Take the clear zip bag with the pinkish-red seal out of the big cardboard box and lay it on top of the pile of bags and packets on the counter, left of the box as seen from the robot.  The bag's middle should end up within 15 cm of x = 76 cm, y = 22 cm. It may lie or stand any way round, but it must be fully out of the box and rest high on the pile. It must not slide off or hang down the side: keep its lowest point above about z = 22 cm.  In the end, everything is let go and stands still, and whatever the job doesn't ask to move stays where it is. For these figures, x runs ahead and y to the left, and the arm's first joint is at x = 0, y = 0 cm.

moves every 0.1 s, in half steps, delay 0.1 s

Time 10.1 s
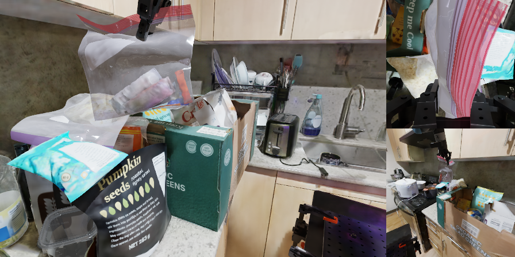C518 R475490372461592509485504401025

R347556391506502502490
R353566415
R358574433
R379578451
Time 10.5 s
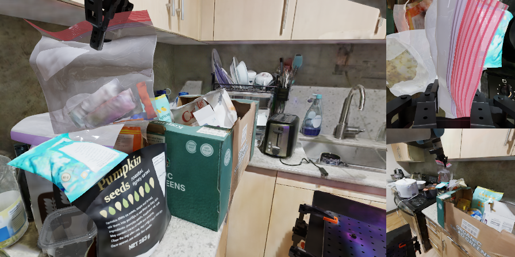C518 R457496359460591512485506401025

R398580464
R430574476
R455568485
R473552491
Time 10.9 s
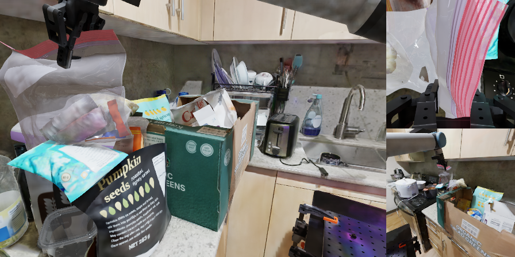C518 R445504354460591512485506401025

R485538495
R491526495
R495520496
R497516497
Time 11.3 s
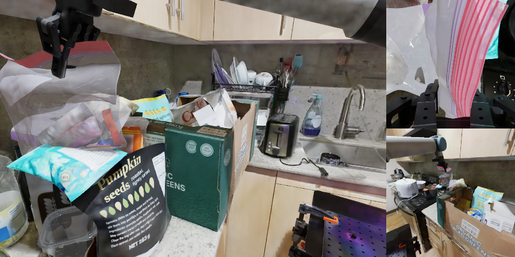C518 R443508354460591512485507401025

R497514497
R497512497
R498510499
R498508499
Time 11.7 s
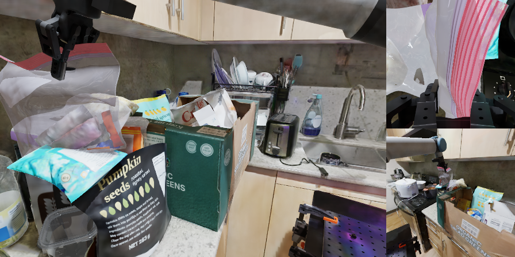C518 R443509353460591512484507401025

R500506500
hold
hold
R500502500501500498540
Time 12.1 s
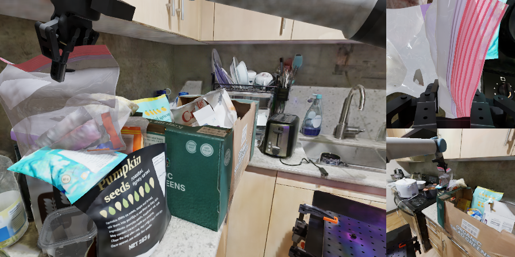C518 R442510353460591512484507401025

R500502500501500498540
R500502500501500498540
R500500500500500500540
R502498501500500500540
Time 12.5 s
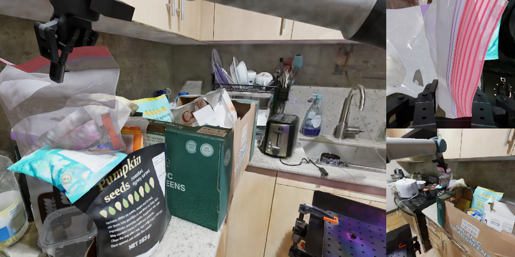C518 R442510353461591513484507401036

R502496501500500500537
R502494501500500500522
R502494501500500500515
R502494501500500500513
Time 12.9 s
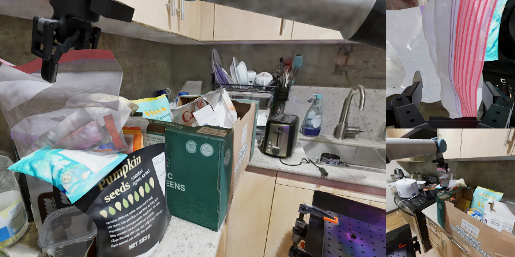C518 R442511353461591512484507401072

R500496500
hold
hold
hold
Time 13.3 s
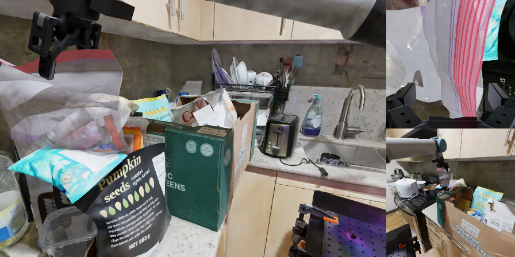C518 R442510353461591512484507401080

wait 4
R516466497
R530432491
R553402486
R574382481
R611394476
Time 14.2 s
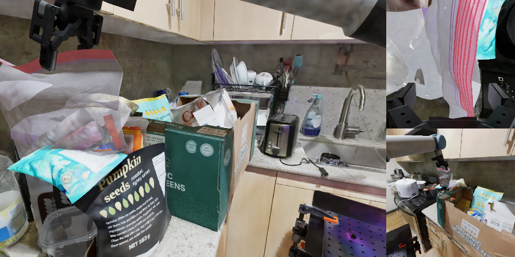C518 R445505352462591512484507401080

R642414472
R621440478
R592464484
R556478491
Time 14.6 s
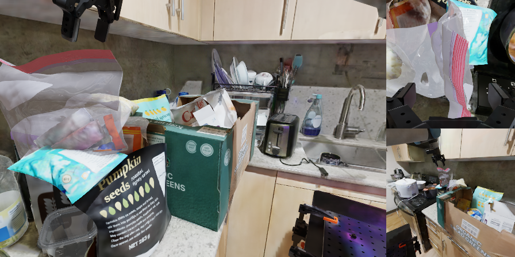C518 R458494349461591512484507401080

R531488496
R515490499
R509492499
R506494500
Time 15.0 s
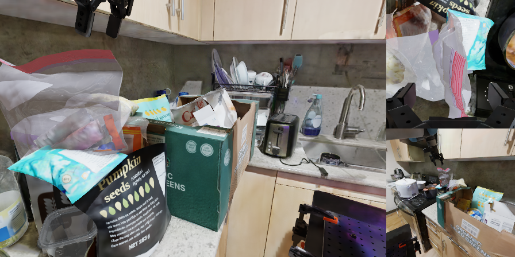C518 R463493348461591512484507401080

R502496501
hold
hold
hold
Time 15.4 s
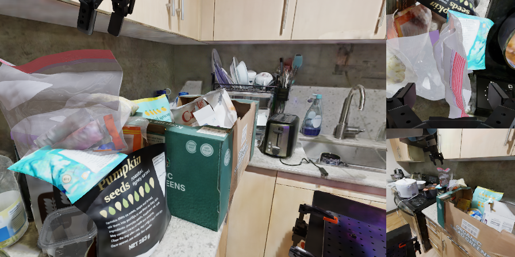C518 R464492348461591512484507401080

hold
hold
hold
hold
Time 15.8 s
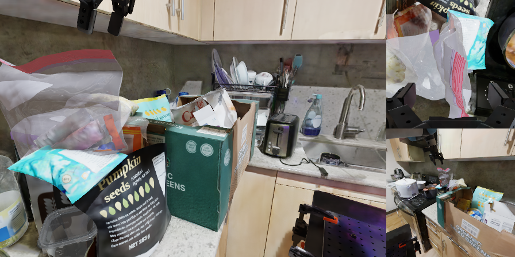C518 R464492348461591513484507401080

hold
hold
hold
hold
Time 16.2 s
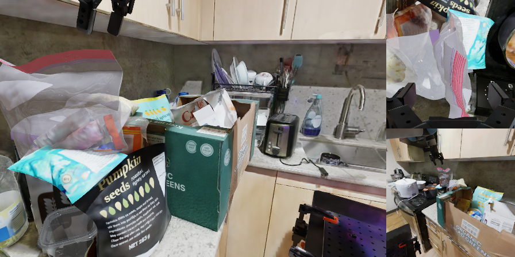C518 R464492348461591513484507401080

hold
hold
hold
hold
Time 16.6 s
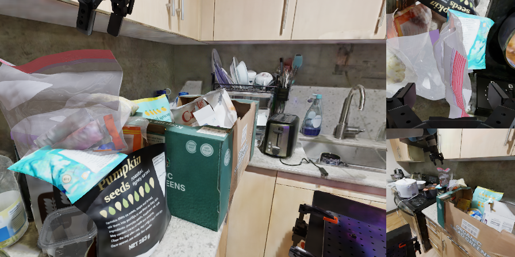C518 R464492349461591512484507401080

done
